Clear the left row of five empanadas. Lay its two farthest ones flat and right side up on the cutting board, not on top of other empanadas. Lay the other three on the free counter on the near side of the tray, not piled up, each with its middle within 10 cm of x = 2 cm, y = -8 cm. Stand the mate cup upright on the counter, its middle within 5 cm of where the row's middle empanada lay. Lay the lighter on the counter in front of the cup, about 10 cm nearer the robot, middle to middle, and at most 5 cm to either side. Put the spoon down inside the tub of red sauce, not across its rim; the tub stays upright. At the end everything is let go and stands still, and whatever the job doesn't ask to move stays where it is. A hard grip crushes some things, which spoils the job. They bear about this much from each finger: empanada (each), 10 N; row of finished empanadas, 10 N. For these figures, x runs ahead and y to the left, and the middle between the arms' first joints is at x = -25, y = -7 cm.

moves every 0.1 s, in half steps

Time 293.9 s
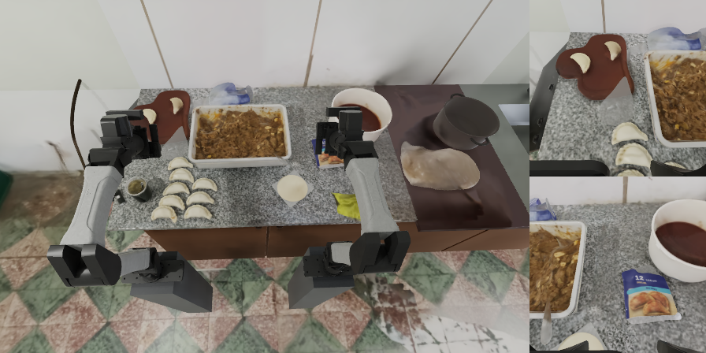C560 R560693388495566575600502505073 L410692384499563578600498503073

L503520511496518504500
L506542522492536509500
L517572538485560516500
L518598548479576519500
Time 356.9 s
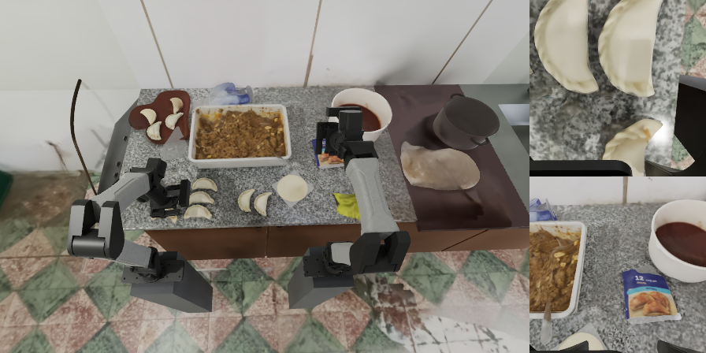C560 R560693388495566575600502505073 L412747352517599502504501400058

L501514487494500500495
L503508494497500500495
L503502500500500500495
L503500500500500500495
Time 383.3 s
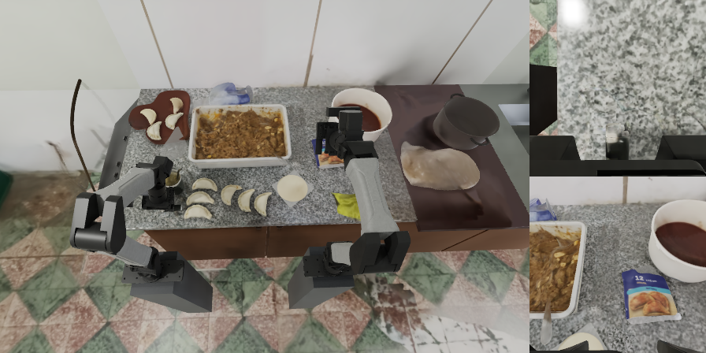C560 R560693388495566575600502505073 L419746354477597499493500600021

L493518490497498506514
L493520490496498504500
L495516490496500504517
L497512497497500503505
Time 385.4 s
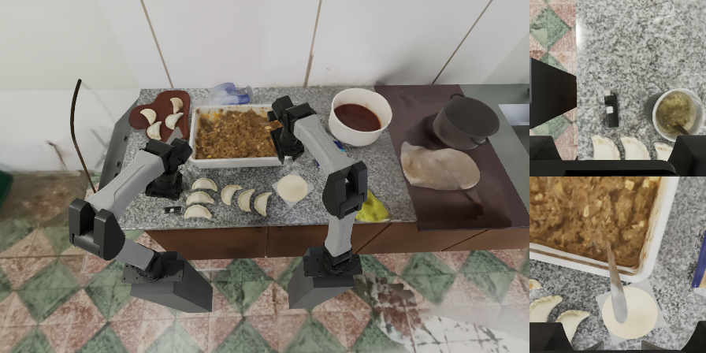C560 R527711384494597522596499529039 L429719354464593504499495600036

R497502483490500499500 L489478495504494504500
R498500490494500500500 L493480499504496501500
R496500496 L496480502
R494500497 L496480502
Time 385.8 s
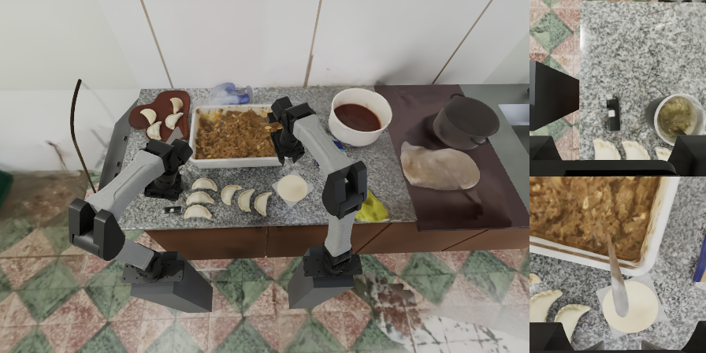C560 R527711382495598520596499529039 L428718354462592504497495600036

R496500499 L499482501
R496502499 L497488500
R496504499 L499496499
R497504500
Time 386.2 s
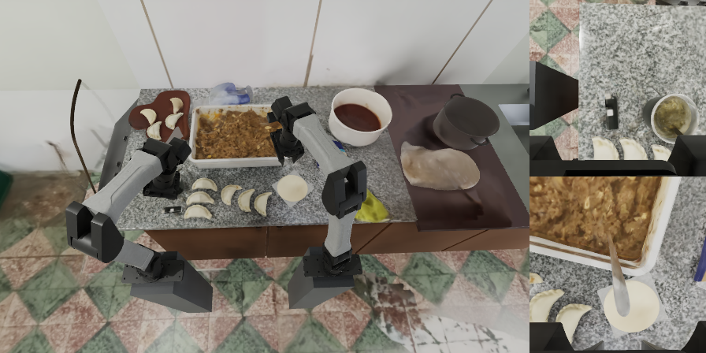C560 R526711382494598519596500529039 L428716354462593505497493600036

hold
hold
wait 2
R495512520503490500500
R490524540504478501500
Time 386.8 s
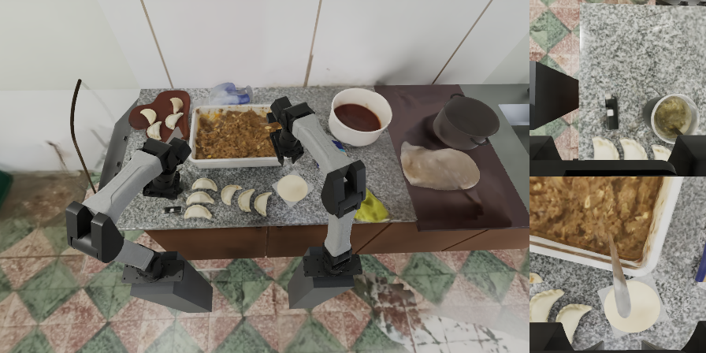C560 R526712382494598519596500529039 L428716354462592505497493600036

R485538554507470501500
R484546564509466503500
R488542554509474503500
R490536546510482504500
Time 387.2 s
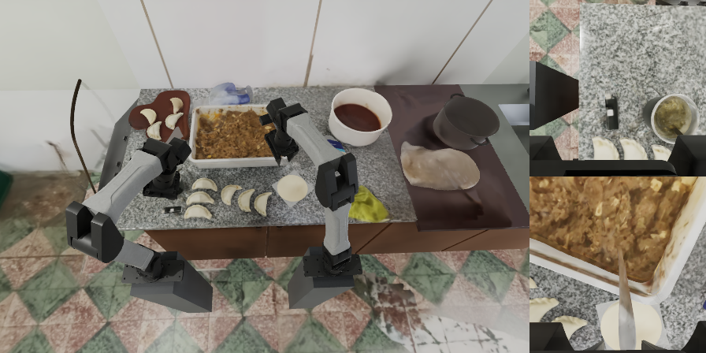C560 R523720389492598517591500543039 L428716354462592505497493600036

R493530537510490504500
R495532528509494503500
R499532518
R503532511
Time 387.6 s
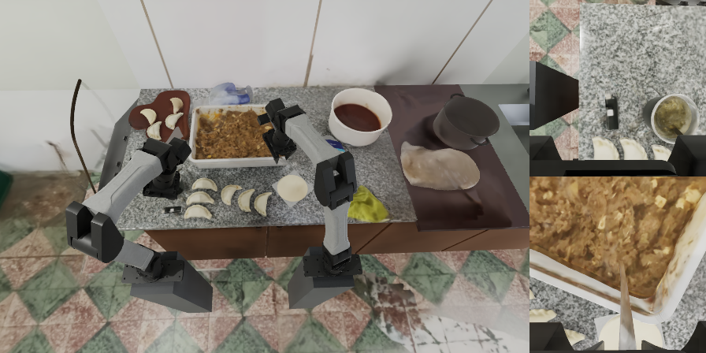C560 R522722393490597521589500545039 L428716354462592505497493600036

R506524508
R507516507
R507514504500498500493
R507514504499498499493
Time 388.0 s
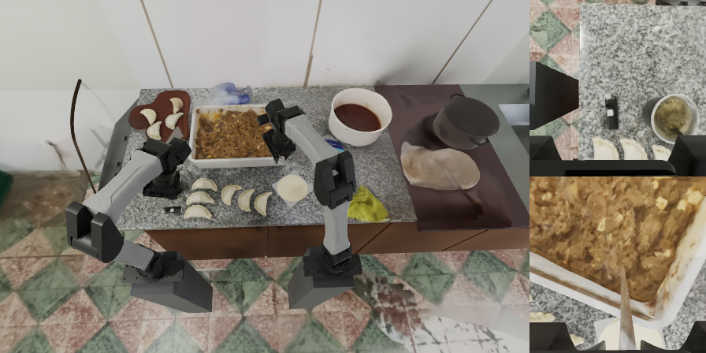C560 R521723393489597521589500545032 L428716354462592505497493600036

R509514503499498499487
R509514503499498499487
R507512501499498499487
R506508500499498499490
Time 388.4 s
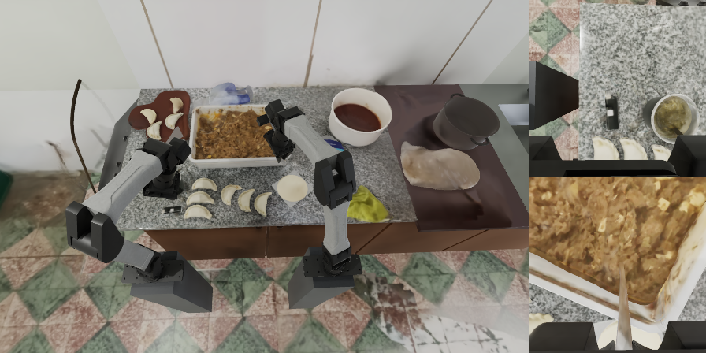C560 R521724394489597521589500546017 L428716354462592505497493600036

R506506497499500499493
R506506497499500499490
R504504496497500500494
R504502493496500499494
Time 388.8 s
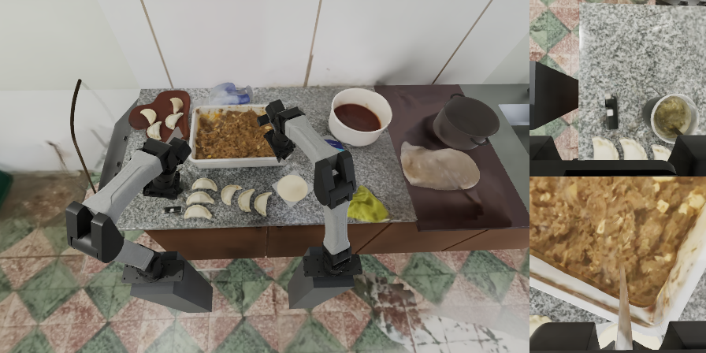C560 R522725394489597522589500546016 L428716354462593505497493600036

R504500493496500499494
R504500493
R507488484
R511474477
R512450476513502507490
R511422477532502516490
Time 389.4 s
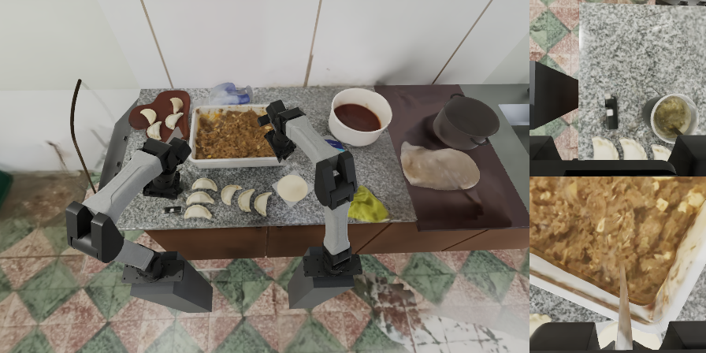C560 R523724393488597523589500546016 L428716354462593505497493600036

R508404480543500521490
R496394502553500528490
R484414532547500525490
R481438540537500519490
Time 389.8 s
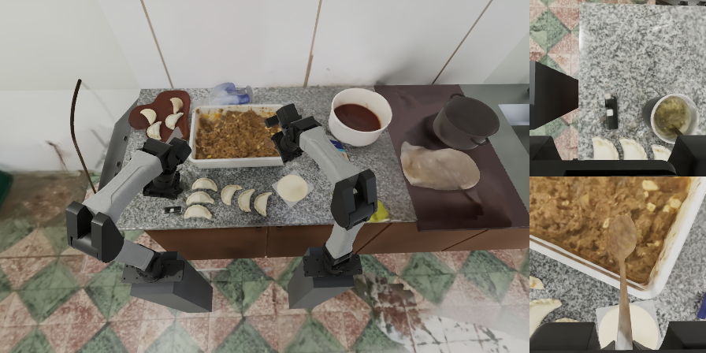C560 R525714387481591536589500546016 L428716354462593505497493600036

R483458539526500513490
R485468530519500509490
R488470524517500508490
R489470523517500508490
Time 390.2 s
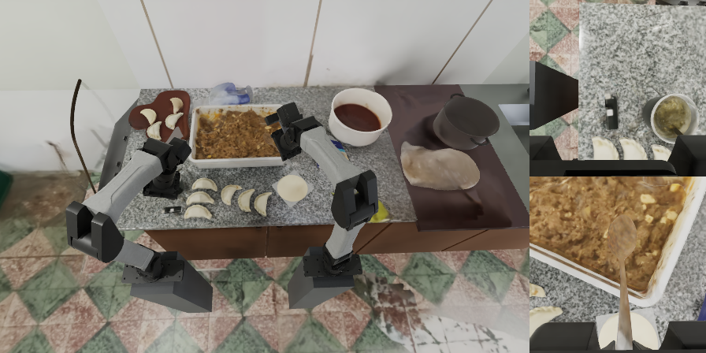C560 R524713389479590539589500546016 L428716354462593505497493600036

R491472522516500507490
R493474513511500505490
R496480507509500503490
R499486501
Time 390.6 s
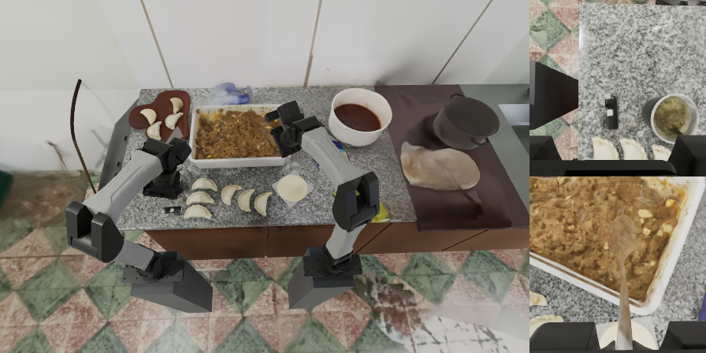C560 R523710391477587544589500546016 L428716354462593505497493600036

R499492501
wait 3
R522500515503508500490
R543502530504516501490
R582504555507532501490
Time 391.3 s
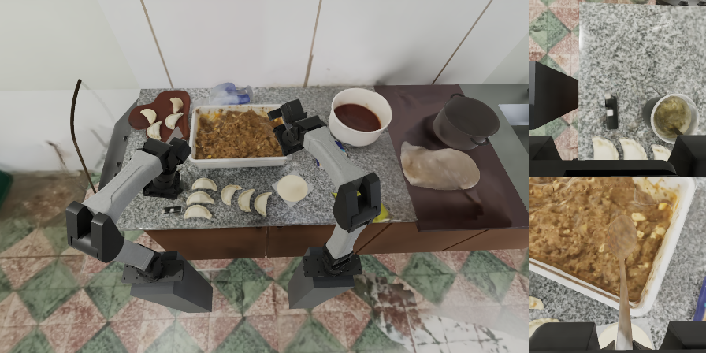C560 R527710394478586546590500543016 L428716354462593505497493600036

R611506574510542501490
R627510587513550501490
R629516594516554501490
R628522598516558501490
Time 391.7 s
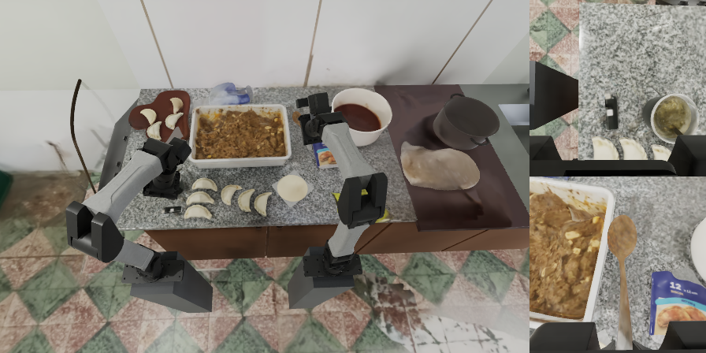C560 R545709404489582556598499521016 L428716354462593505497493600036

R626522602516560501490
R629518605513548501490
R631514606510536501490
R632514605508526500490
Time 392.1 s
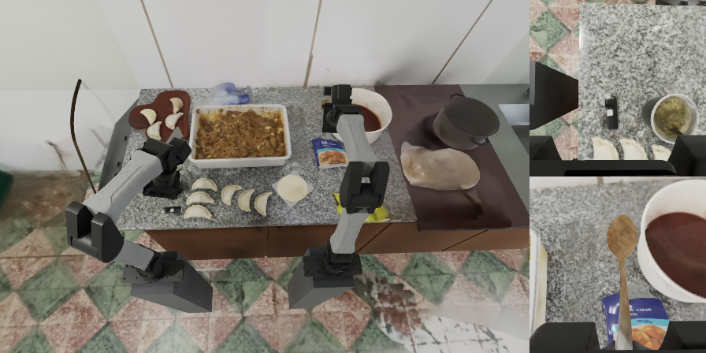C560 R570710421506578562600498492016 L428716354462593505497493600036

R630520601507520501490
R626526594504518501490
R623530591501516501490
R616538584500516503490
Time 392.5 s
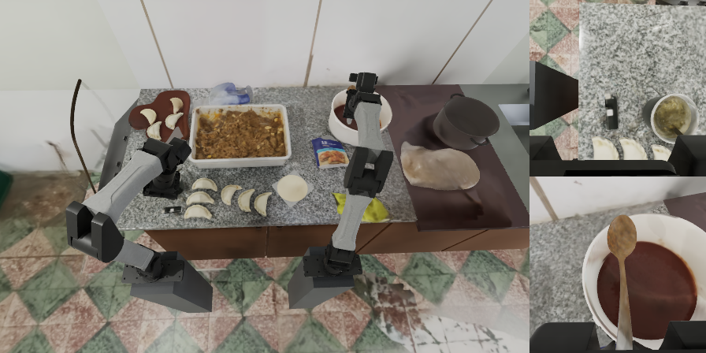C560 R593710439516573567598499478016 L428716354462593505497493600036

R611550574496516504490
R578582546486510506490
R547610523479504508490
R513630495471500511490
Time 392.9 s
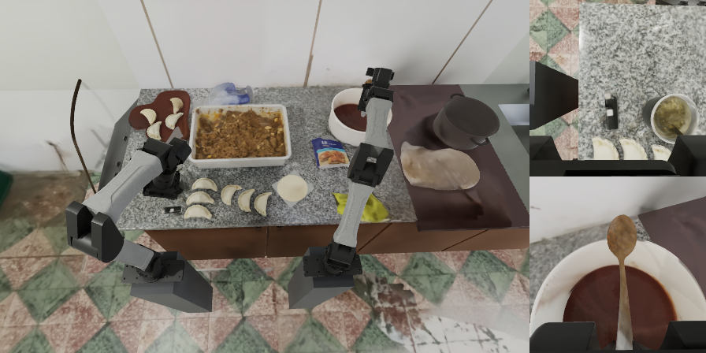C560 R608715449521572567595499470016 L428716354462593505497493600036

R495632490471498511490
R488622492473496511490
R491612495478496509490
R491592497483498506490
